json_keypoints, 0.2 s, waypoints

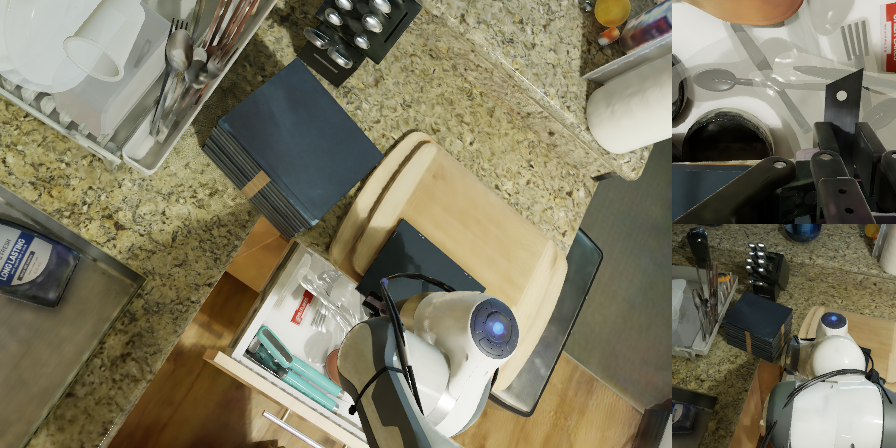R 469 -204 51, 6 -3 -100, 54 84 0, 17. Camera 425 240 1000, 19 -35 -92, 3 -93 36
{"arm": {"points": [462.7, -200.0, 170.8, 459.5, -219.2, 51.0, 479.1, -188.4, 51.1]}}

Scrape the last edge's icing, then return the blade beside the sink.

{"arm": {"points": [462.6, -195.2, 170.6, 462.8, -206.8, 50.8, 473.5, -189.9, 50.8]}}
